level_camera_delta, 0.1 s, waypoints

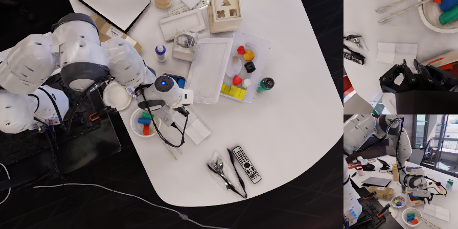R 50 1272 100, 22 95 -24, -65 33 69, 31. Camera 1342, 0 100 6, 100 0 0

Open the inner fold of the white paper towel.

R498450500501500501508
